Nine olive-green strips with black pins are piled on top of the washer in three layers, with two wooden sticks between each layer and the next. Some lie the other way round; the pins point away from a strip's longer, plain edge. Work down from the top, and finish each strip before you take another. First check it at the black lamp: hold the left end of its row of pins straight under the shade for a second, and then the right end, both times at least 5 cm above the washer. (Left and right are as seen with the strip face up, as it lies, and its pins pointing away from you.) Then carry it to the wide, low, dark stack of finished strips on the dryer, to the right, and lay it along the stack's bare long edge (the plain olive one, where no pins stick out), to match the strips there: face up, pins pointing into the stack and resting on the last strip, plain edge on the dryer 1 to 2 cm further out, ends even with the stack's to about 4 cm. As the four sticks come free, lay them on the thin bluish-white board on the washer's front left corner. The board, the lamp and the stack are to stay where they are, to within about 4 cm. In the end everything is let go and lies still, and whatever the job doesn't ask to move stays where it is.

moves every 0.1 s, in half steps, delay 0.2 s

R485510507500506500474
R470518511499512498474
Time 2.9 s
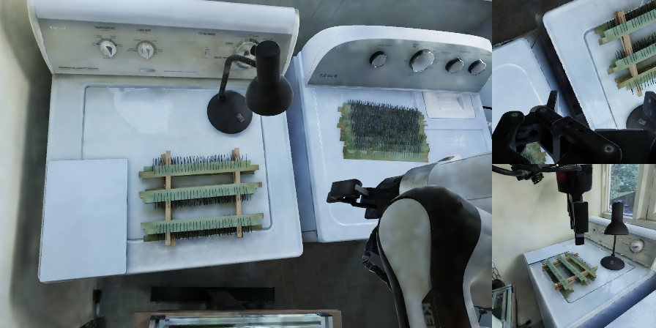C571 R581642268488599504406487531087e553566151

R430542530498528496478
R395562543498542496487
R363582556498554496500
R347592560498560495500
R342598563496564495500
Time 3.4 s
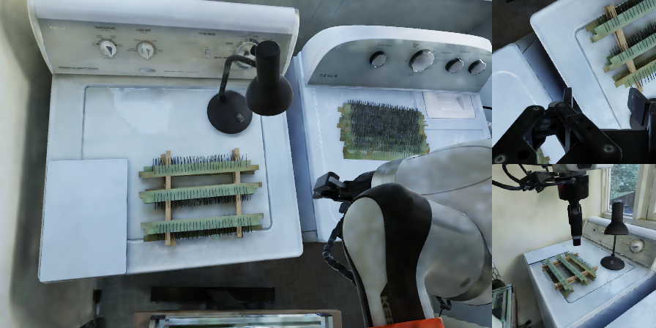C571 R569650273491599505412490546062e551565154

R341598566497566497500
R342598567495568498500
R343598569496568500500
R341598570494568501500
R337596576492568501500
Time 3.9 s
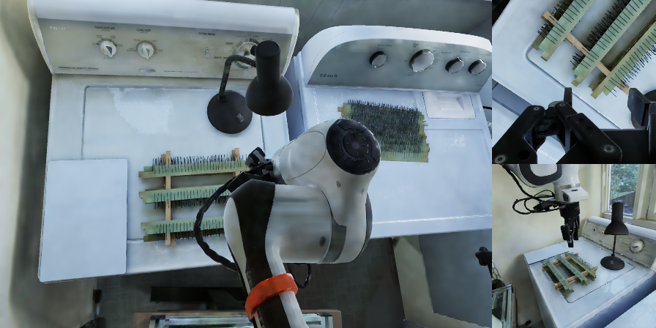C571 R539668284498600506436495577061e547563168

R342592578492566501500
R350590581492564501500
R372578576492556501500
R391568569492548501500
R418550557495536502500
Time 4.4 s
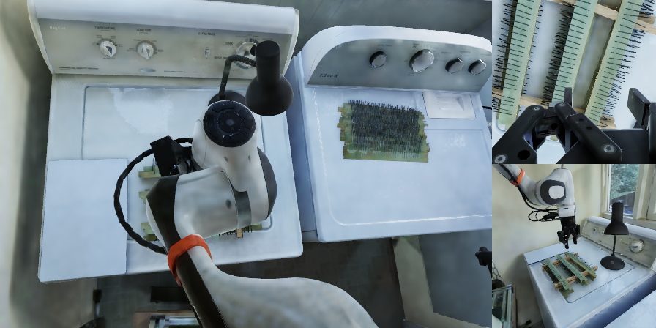C571 R511685293500600503471498596061e545563191

R438536548496528502500
R463518534498518501500
R478506523500510500500
R488498517502506499500
R492494512
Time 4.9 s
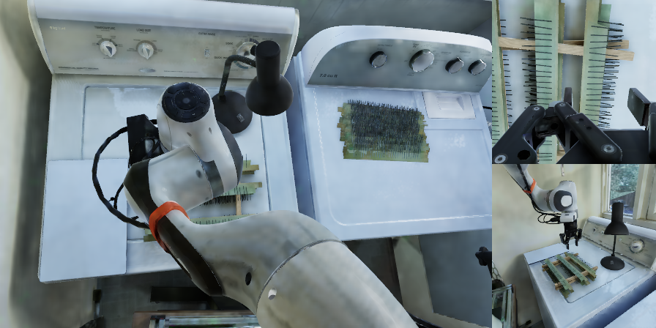C571 R500693299499600499487501599061e546567207

R495494509
R495496509
R497496508
R498498505
hold
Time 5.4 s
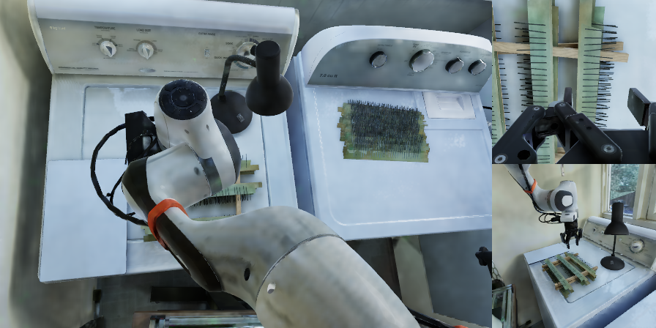C571 R499692300500600500488499599061e546567208

hold
hold
hold
hold
hold
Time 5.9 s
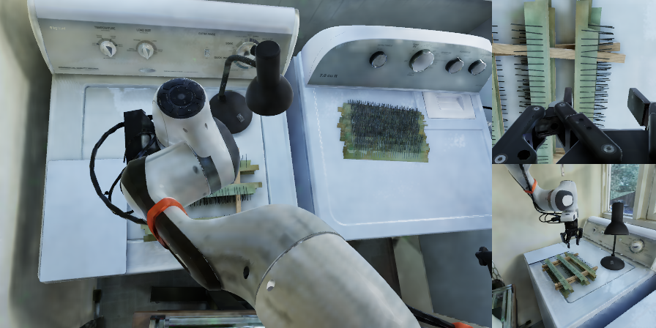C571 R499692301500600501488499599061e546567209

hold
R515506500
R529514502
R557530505
R579544506502500499500
R584558506
R579566504505496502500
R555568501506494504500
R537566499506494504500
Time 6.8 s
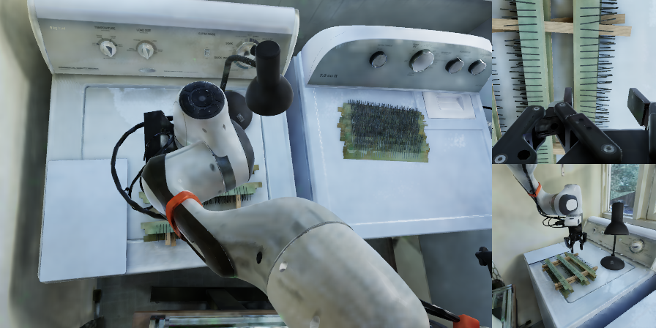C571 R510698303501600500491500600061e548568211

R520558495505494502500
R509550496503494503500
R505536496
R503526497
R502514499
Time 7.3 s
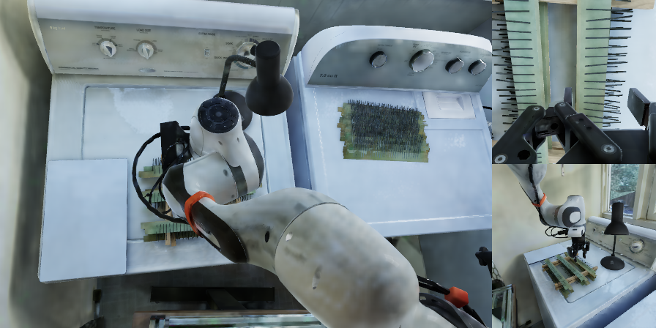C571 R515709303501600501490499599061e550571216

R502506499
hold
hold
hold
R503502497
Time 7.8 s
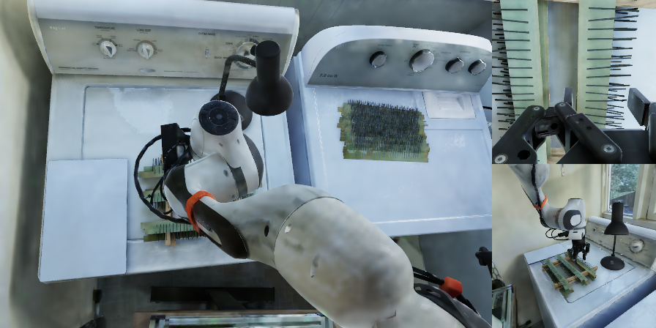C571 R515711303500600501489499599061e550572218

R504502494502500499460
R504500494502500499460
R503498497502500499460
R501496497502500499460
R501494497500500500460
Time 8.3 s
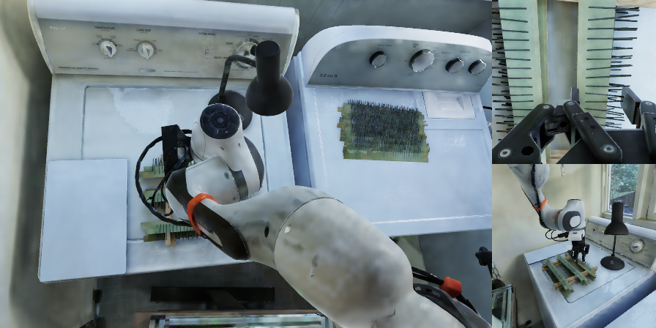C571 R515712303499600502489498599048e550572218

R501496497500500500460
R501496497
R501496497
hold
hold
hold
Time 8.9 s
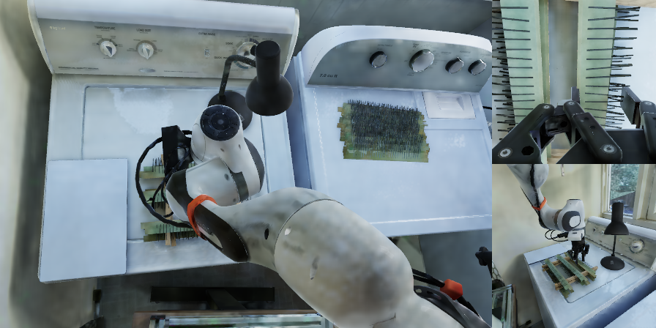C571 R516712303500600503489497599048e550571217

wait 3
R500482500
R500464500
R516420493497506503490
R536384482496512506490
R584382462497526517490
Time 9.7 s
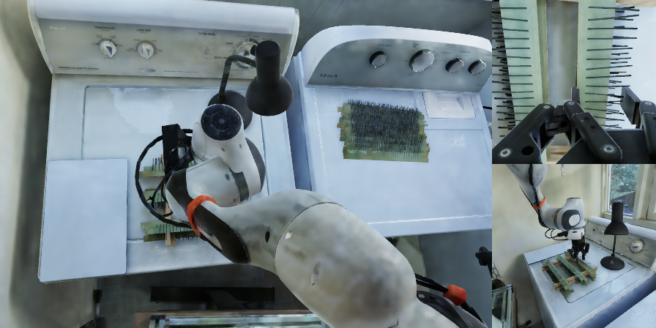C571 R516708303499600503491497600048e550569213

R627396442498540525490
R666432429499550531490
R686460426501556532490
R687480466502558528490
R678488505502558523490
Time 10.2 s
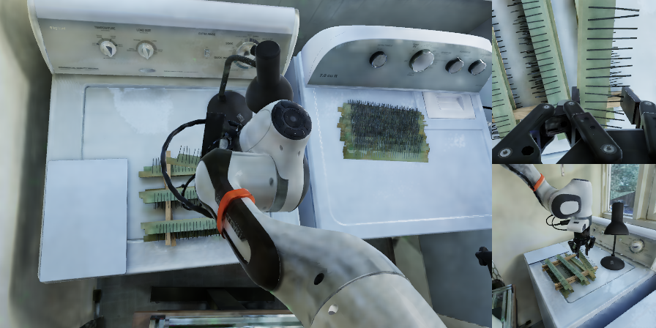C571 R538691297484599505519498598048e551563196

R646496561499552513490
R617502603499544507490
R580508624495534504490
R560516631494528501490
R545522609491520500490
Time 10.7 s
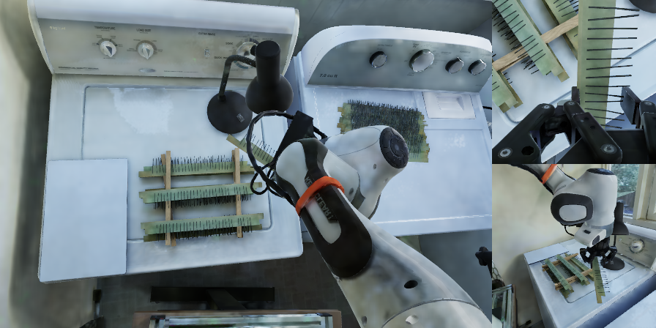C571 R567687303479597515550497587048e555563194

R537524586491514500490
R526520558493508499490
R518516536493504499490
R513512523494502501490
R509510516494502501490
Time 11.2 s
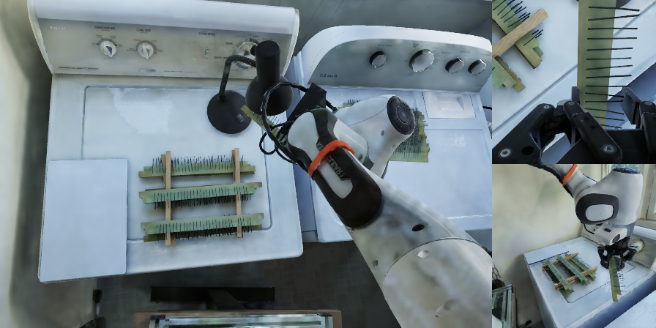C571 R572689316481597516557498582048e560566205

R509510511494502501490
R509510511494502501490
R509510509
R508508507
R504506505
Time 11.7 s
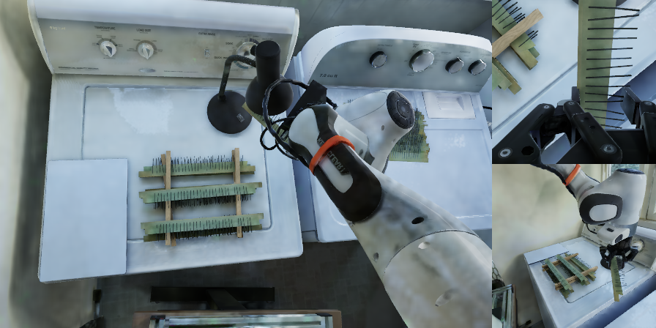C571 R572689317481597514557499582048e561567207

hold
hold
R497496497
R497496497
R497496497
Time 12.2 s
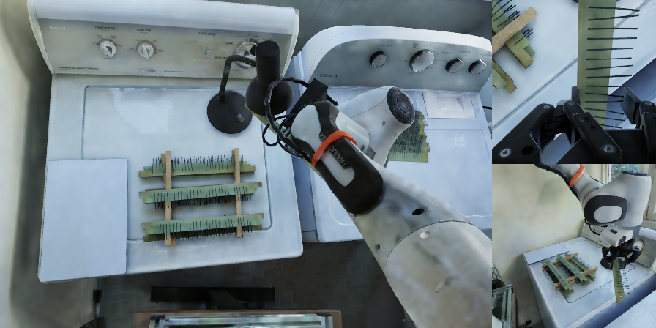C571 R573691318481597513558501582048e562568209

R497496497
R498496496
R501496497
R501496497
R501496497
R500496496
R498498496
R498500496
R498502496
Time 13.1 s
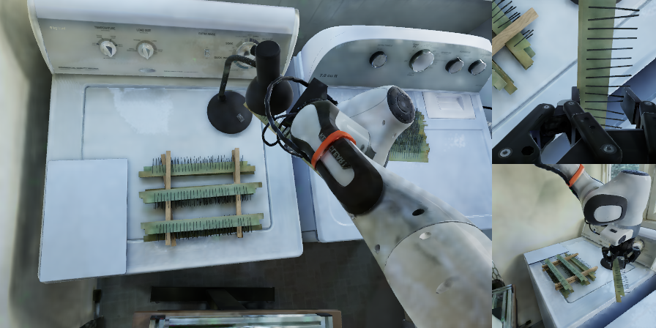C571 R573690318481597513558500582048e562568209

R500502496
R500502496
R501498482500488500490
R499494470500476500490
R498486437502446499490
R494482410502420499490
R482490398502396495490
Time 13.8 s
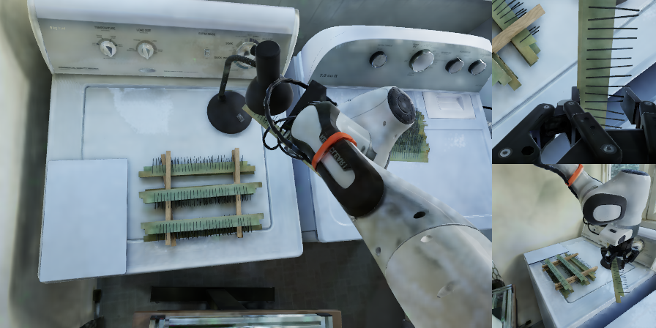C571 R573690315480597510550501587048e561567207

R470502395501382488490
R448522418503374479490
R431538439505372473490
R412542476513372470490
R403542509521372469490
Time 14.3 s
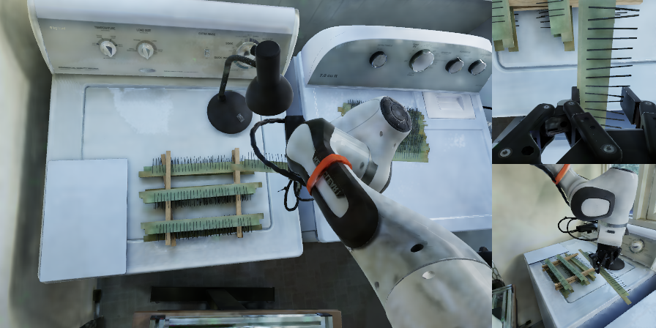C571 R567691297486599495482502598048e557564200

R402528540527376472490
R404516559527380477490
R418502566526396484490
R430496569522410490490
R448498559517432494490
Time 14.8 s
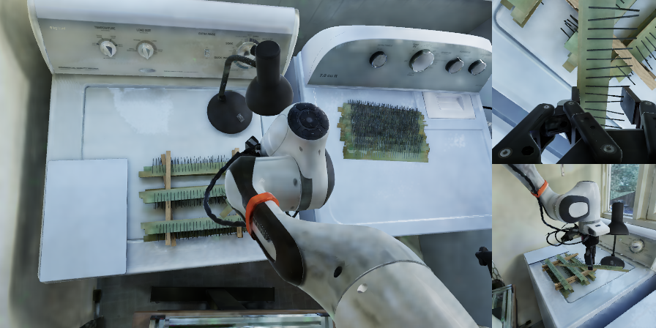C571 R549695301506600505420502560048e553564199

R461502550513448499490
R473506538509466500490
R482506532505478502490
R486508526503486503490
R486508526503488503490
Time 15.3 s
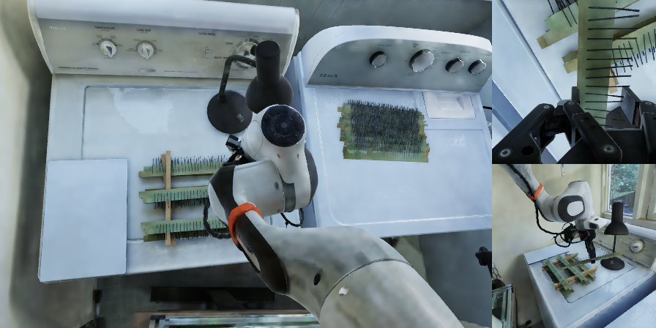C571 R544694306507599514407502535048e552564200

R486506526503490503490
R486506526503490503490
R488506523503494503490
R492506517
R498504510
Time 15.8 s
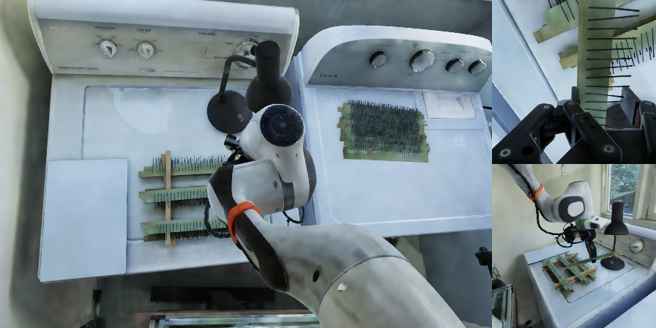C571 R542694308506599515405501532048e552565201

R502502504
hold
R502496499
R501496497
R501496497
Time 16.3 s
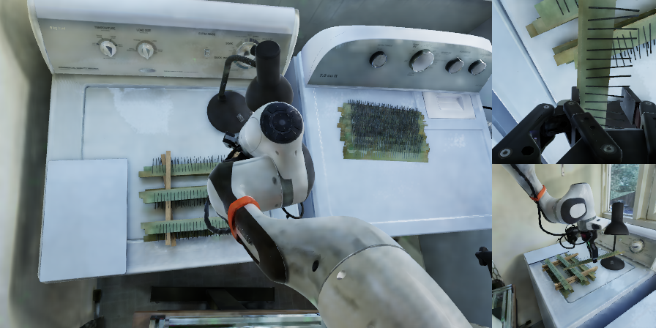C571 R542695310505599516405500531048e552565203

R500498496
R501498497
R501498497
R501498497
R501498497
R501498497
R501498497
R501498497
R501498497
R501498497
R500498496
R500498496
R500500496
R500500496
R500502496
R500502496
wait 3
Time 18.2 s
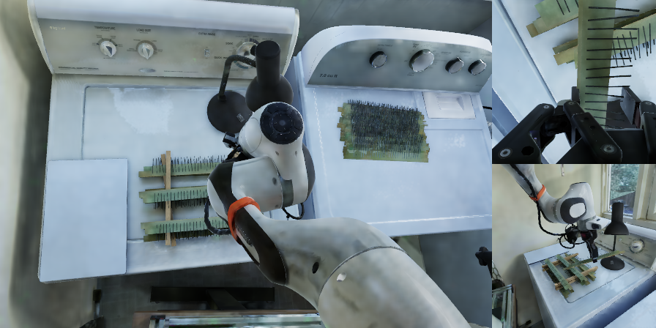C571 R542695309505599516405500531048e552565203

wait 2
R518500496498504501490
R536500492498508501490
R583502484495518502490
R623502477491526504490
R660504476490536507490
R681506477491540509490
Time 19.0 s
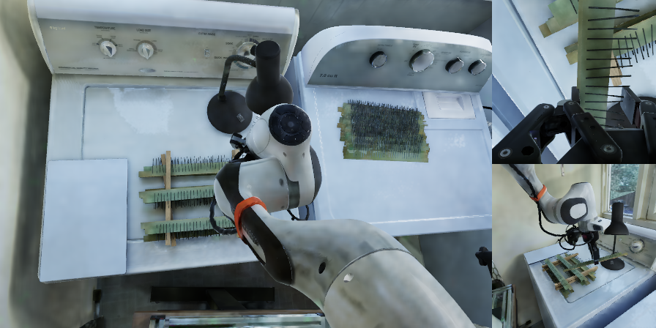C571 R551695308507599514408501538048e554565202

R688510487492542512490
R685512497493544514490
R681518517497546517490
R680524535498548519490
R681532550500550520490
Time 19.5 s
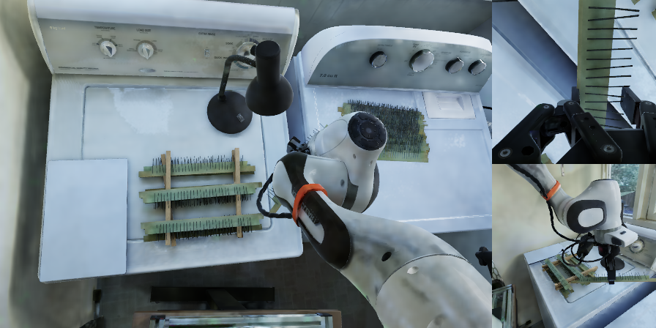C571 R588695303506599509424499565048e561566203

R683538560502550519490
R685542568504550518490
R684546572506552517490
R685546574508554518490
R688546575508556518490
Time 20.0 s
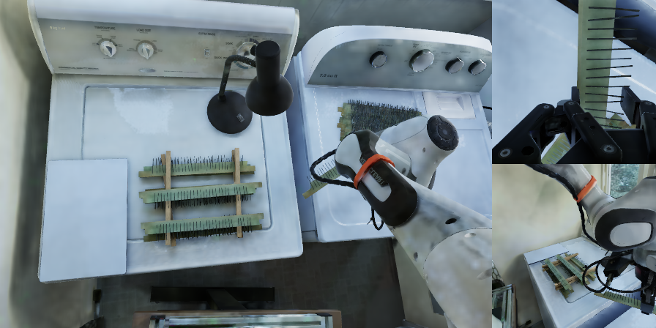C571 R623697309502599511451491587048e572572213

R683546573509554516490
R675546572509552516490
R651544567508546514490
R631542561508540512490
R596536553507530510490
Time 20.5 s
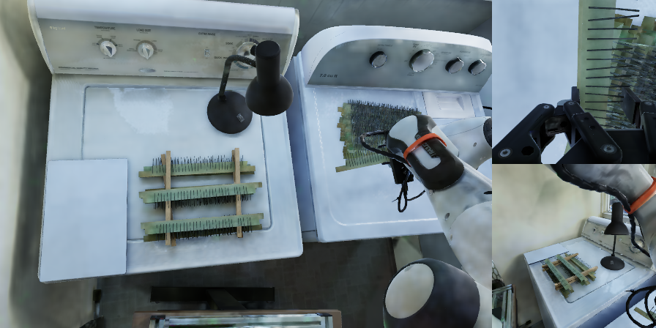C571 R653701316501599517480484597048e585582223

R571532545507522510490
R544528533506514508490
R525524526503508507490
R515520518501504508490
R508520514501502508490
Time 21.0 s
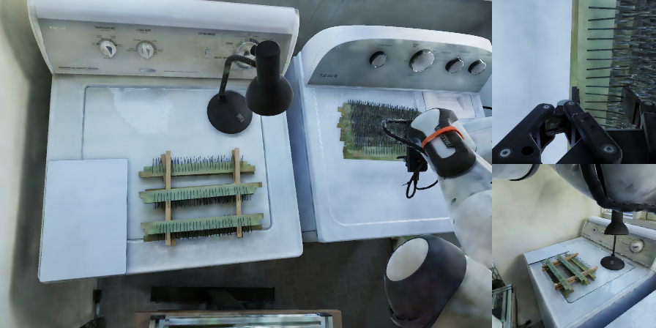C571 R668704322502598520497480598048e592592229

R508518512501502506490
R507520510502502505490
R508520507
R507514506
R504508505
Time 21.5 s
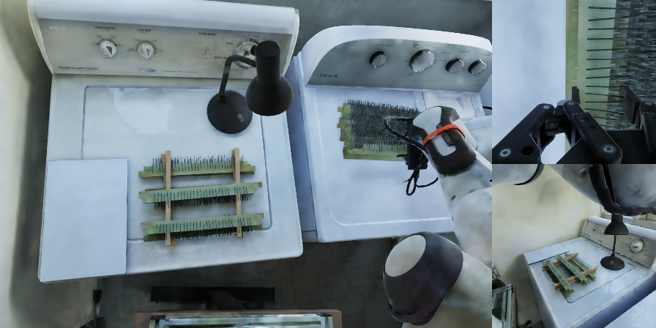C571 R669705323501598520499480598048e593594230

hold
R496496502
R496494500
R497496497
R497496497
